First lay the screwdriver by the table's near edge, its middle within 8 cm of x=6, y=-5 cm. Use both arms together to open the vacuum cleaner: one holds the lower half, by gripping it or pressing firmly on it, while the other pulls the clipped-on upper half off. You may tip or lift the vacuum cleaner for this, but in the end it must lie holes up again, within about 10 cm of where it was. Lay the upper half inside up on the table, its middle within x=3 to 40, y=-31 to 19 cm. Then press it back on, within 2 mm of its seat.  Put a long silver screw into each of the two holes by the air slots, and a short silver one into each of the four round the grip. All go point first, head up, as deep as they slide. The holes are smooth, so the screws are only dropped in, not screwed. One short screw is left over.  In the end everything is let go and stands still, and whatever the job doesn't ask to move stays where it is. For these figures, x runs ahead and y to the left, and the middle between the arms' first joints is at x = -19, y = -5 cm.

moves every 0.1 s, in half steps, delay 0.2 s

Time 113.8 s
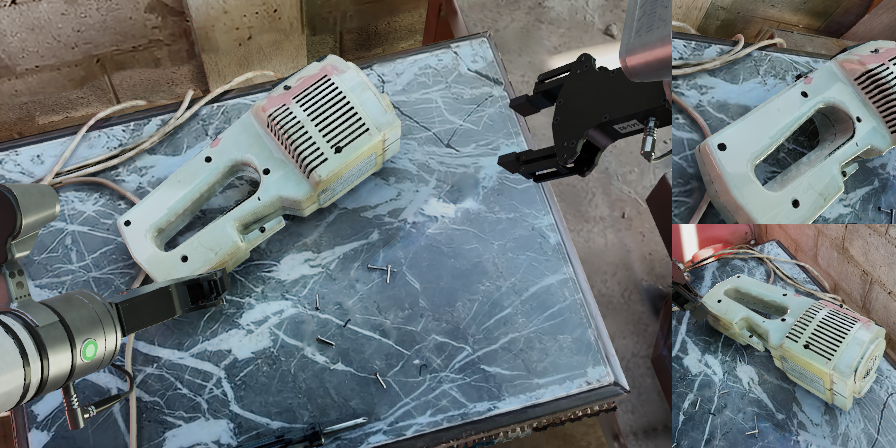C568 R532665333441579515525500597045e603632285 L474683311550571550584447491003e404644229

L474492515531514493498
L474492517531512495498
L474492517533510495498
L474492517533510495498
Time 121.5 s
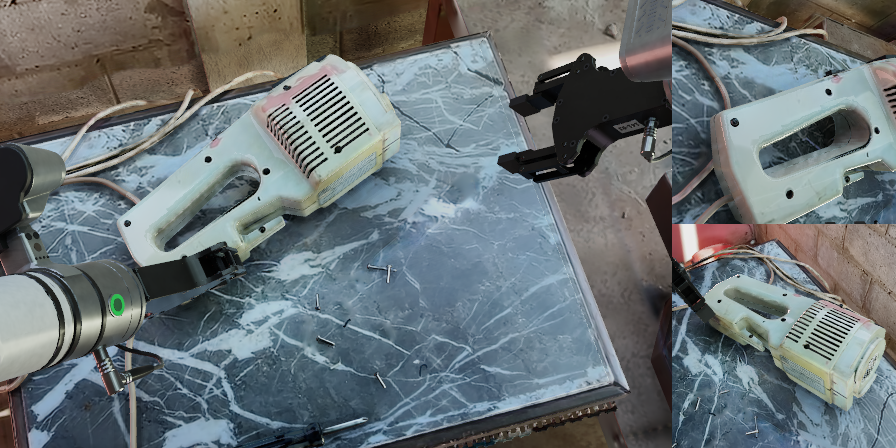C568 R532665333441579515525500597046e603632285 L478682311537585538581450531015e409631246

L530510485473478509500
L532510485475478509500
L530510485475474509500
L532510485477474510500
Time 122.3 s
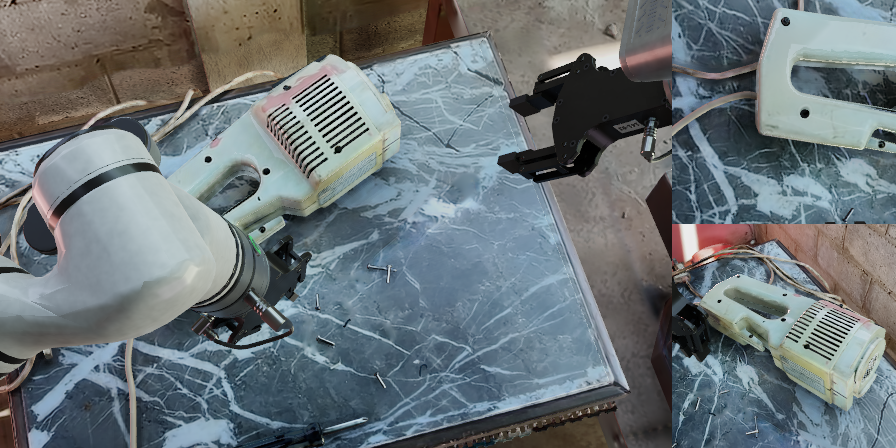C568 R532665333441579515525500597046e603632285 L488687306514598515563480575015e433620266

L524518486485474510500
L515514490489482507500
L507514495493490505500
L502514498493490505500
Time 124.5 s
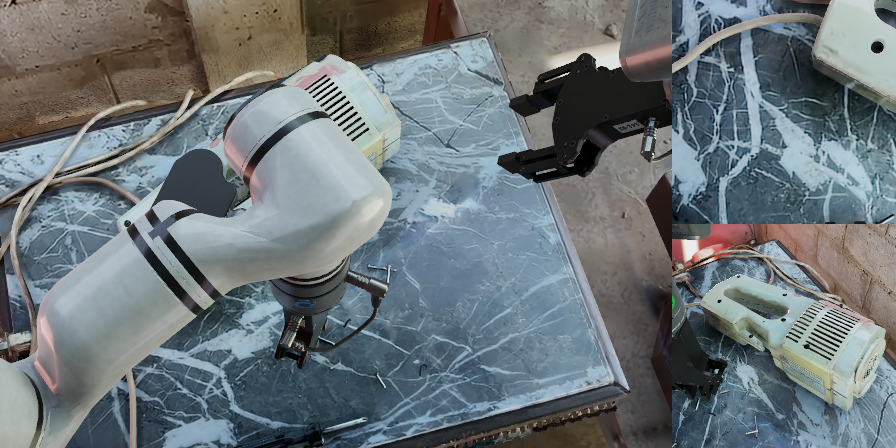C568 R532665333441579515525500597046e603632285 L493700303500600500539500592015e452622270

L502508500
L500508498
L500508498500500500486
L500508498500500500487
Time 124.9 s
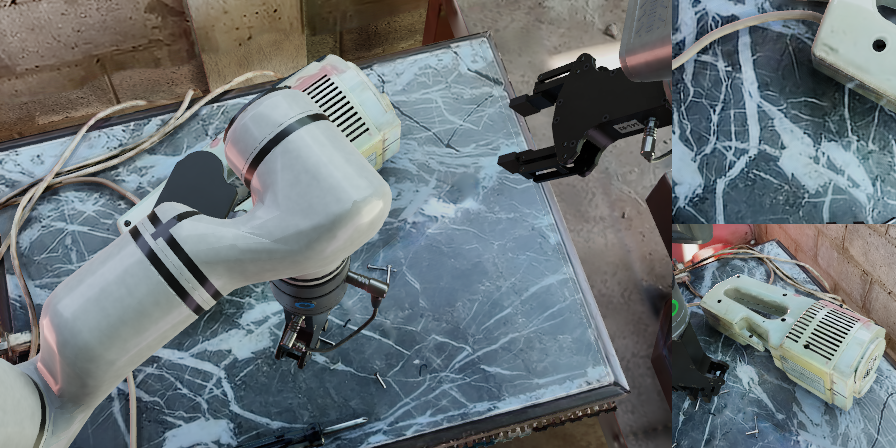C568 R532665333441579515525500597046e603632285 L493701303500600500539500592014e452623270

L500504498500500500495
hold
hold
hold
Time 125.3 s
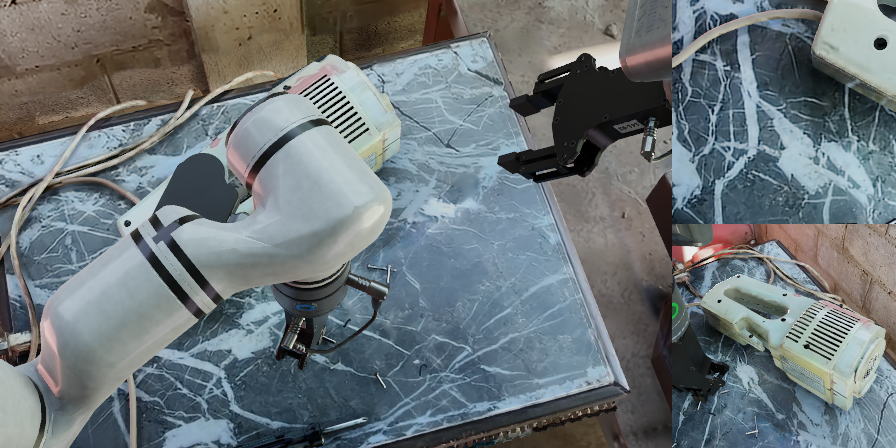C568 R532665333441579515525500597046e603632285 L493701303500600501539499592003e451623270

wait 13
L500484498504510496498
L500464498509520493498
L495458508513528489498
L491466513515530488498
L486472519517530488498
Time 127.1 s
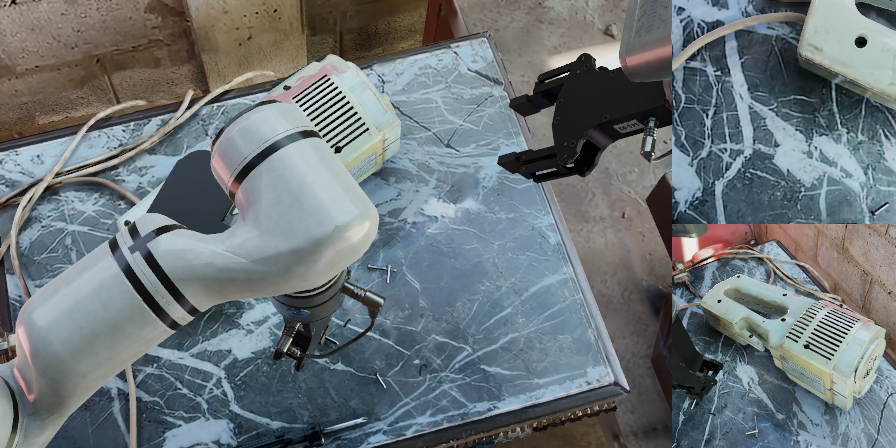C568 R532665333441579515525500597046e603632285 L493696303505600506551493586003e446622269

L484476522519528488498
L483478524521528488498
L481480524523528488498
L481482524523526488498
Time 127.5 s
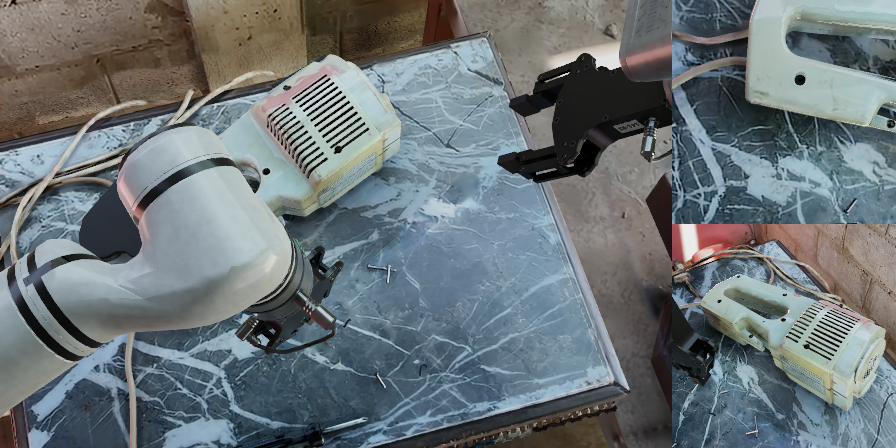C568 R532665333441579515525500597046e603632285 L491692307516597516568477569003e434623266

L479482524525524489498
L479482524525524491498
L479484524527524491498
L481484524527522491498
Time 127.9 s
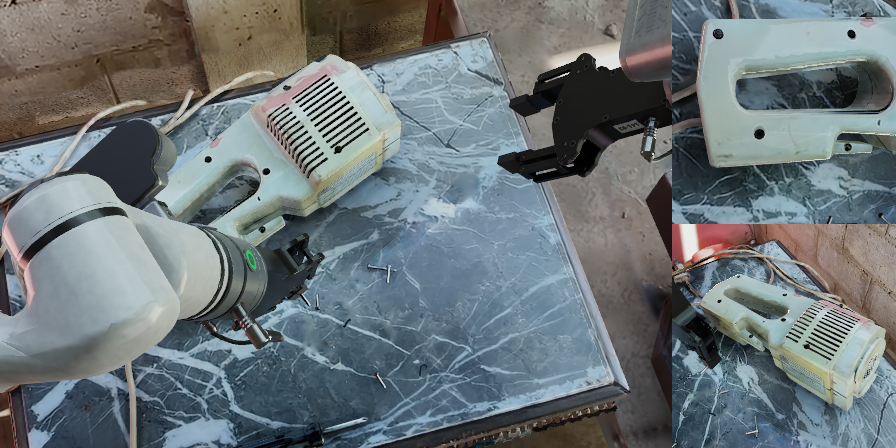C568 R532665333441579515525500597046e603632285 L489688311529591529578460548003e422627260

L480486520527520491498
L482486520529520493498
L482488520529520493498
L482486522531520493498
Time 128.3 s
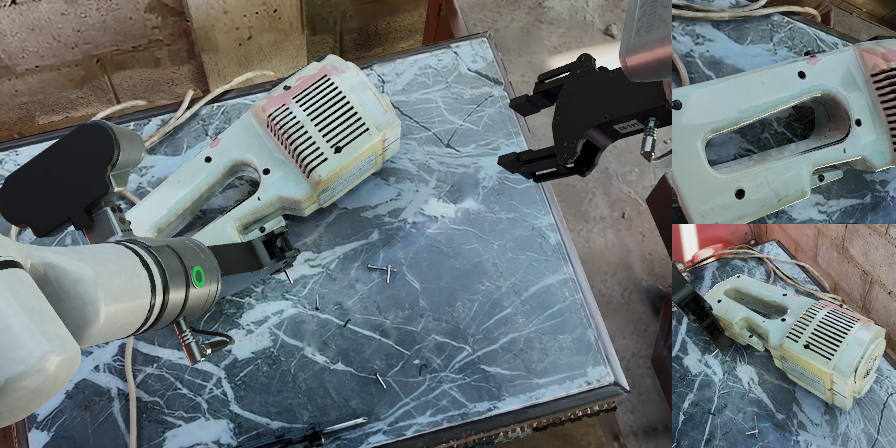C568 R532665333441579515525500597046e603632285 L486685316540582541582448524003e413633250

L480488520531518493498
L482488520531516495498
L482490520531516495498
L484488520533516495498e494544445
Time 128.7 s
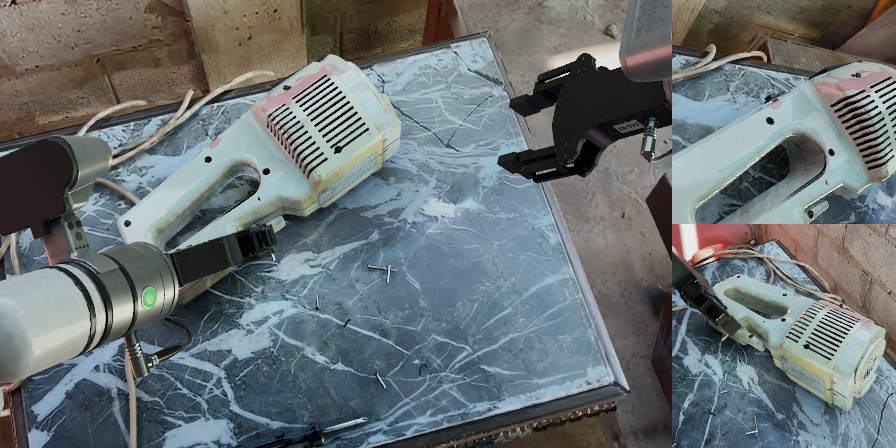C568 R532665333441579515525500597046e603632285 L484682320550569551582443497003e407640239

L482492520531512493498e499546448
L484492518531512493498
L482492520531512495498
L482490522532512497498
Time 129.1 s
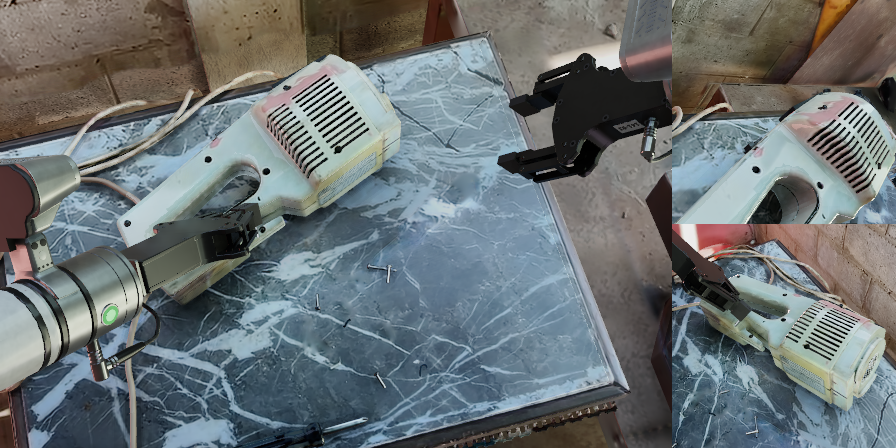C568 R532665333441579515525500597046e603632285 L481680324559554560579446471003e406648229

L482492522532510497498
L481492524532508497498
L483494524532508497498
L485494525532506499498
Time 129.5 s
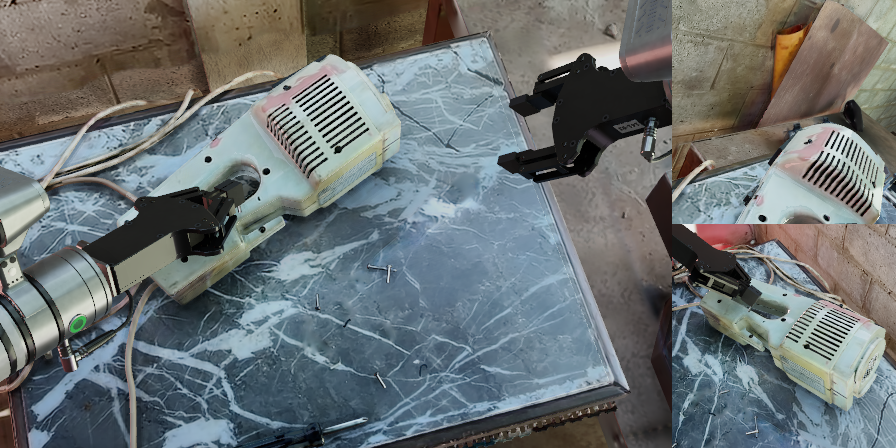C568 R532665333441579515525500597046e603632285 L478677329565538566575458450003e409655224

L486494523532506499498
L486494523532508501498
L486494523532506501498
L497496514518504500498
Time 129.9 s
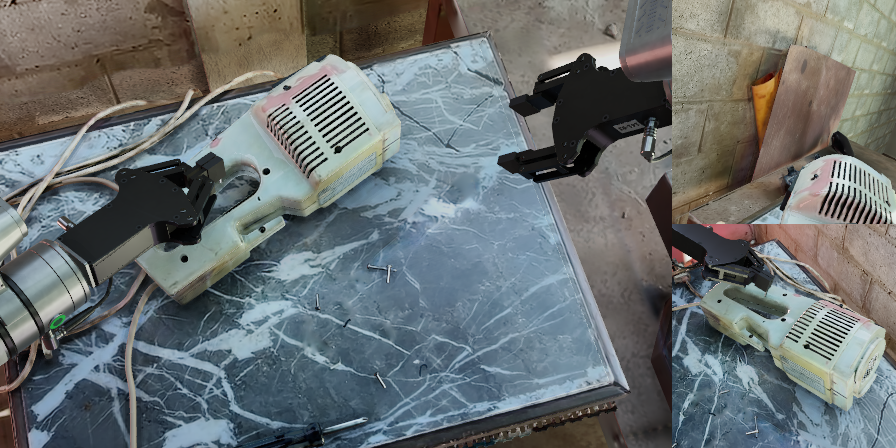C568 R532665333441579515525500597046e603632285 L473676334568522570573476436003e416662223

L499498512516502500498
L494494515528504505498
L495498512520502502498
L502504504512502501498
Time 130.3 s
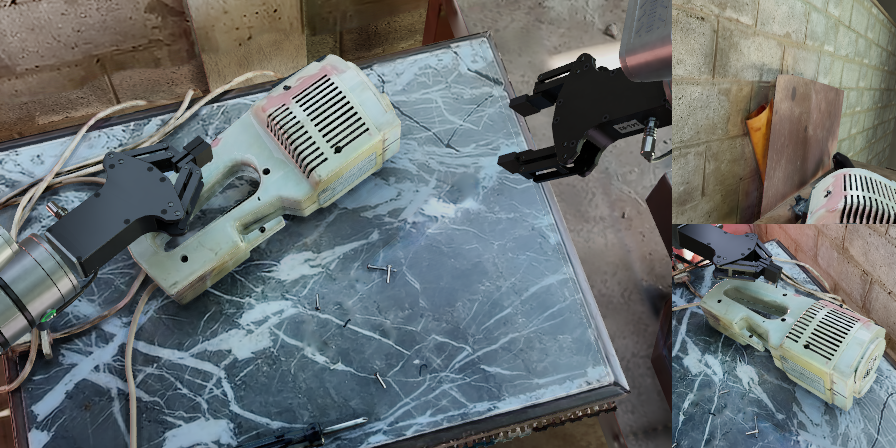C568 R532665333441579515525500597046e603632285 L471675338569511571572491431003e421666225

L502508502512502501498
L502512502512502501498
L502510502512502501498
L502508502510502501498
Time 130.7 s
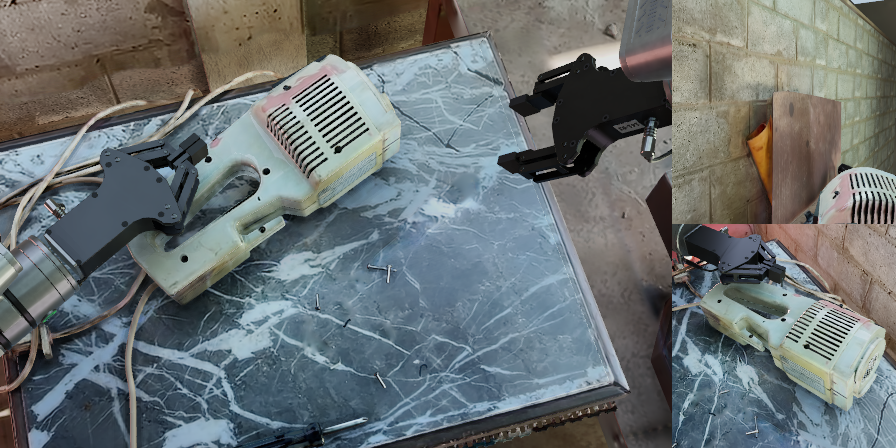C568 R532665333441579515525500597046e603632285 L471678338570506571571499430003e425667227

L502502502
hold
L502494500
hold
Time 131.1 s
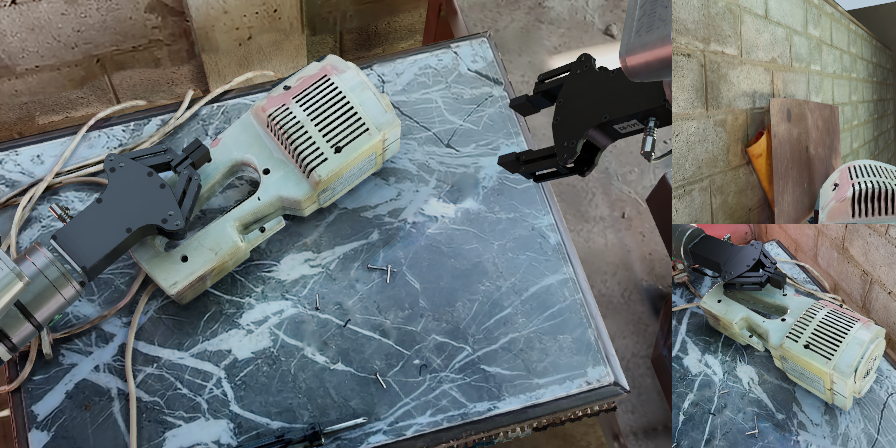C568 R532665333441579515525500597046e603632285 L471679339570503571571502429003e427667229

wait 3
L500500500
L500502500
L502504502
L502504502
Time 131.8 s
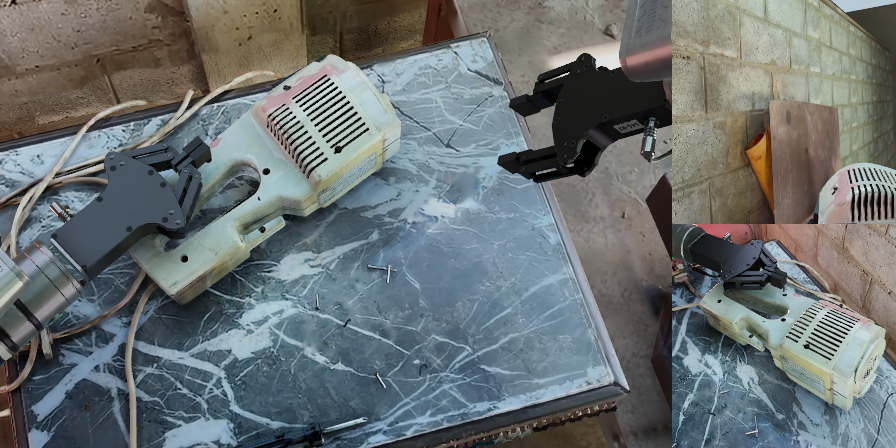C568 R532665333441579515525500597046e603632285 L471679339571503571571502429003e427667229

L502506500
L500508500
L502506500
L502506502
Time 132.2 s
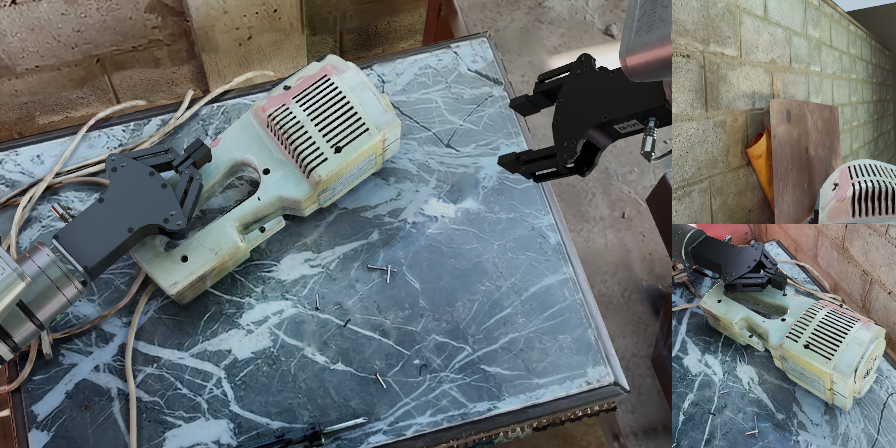C568 R532665333441579515525500597046e603632285 L471680339571503571571503429003e427667230

L502506502
L500506500
hold
hold
